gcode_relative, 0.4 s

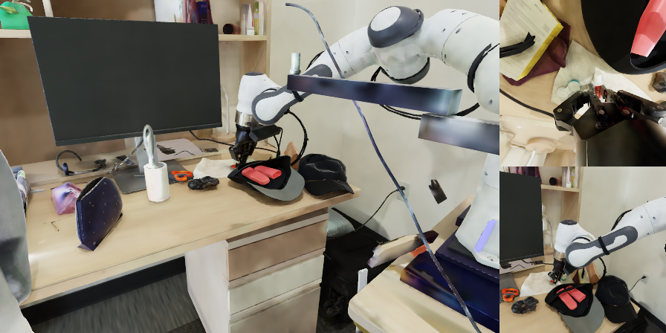R 774 62 23, 18 3 -98, -16 99 0, 23. Camera -75 752 446, 70 -61 -37, -65 -76 0

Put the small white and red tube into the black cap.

G91 G1 X-15.3 Y2.9 Z50.9 A0.1 B0.2 C-1.2 S0.0
